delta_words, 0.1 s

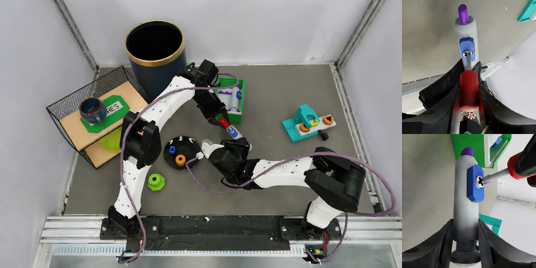R 117 868 442, 1 44 90, 21 -88 42, 32. L 61 812 492, 50 86 -7, 80 -43 42, 22. Camera 965, -3 87 48, 100 3 0

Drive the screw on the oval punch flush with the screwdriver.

R right 0 close 32 L left 3 down 1 near 2 tipaway 0 close 22
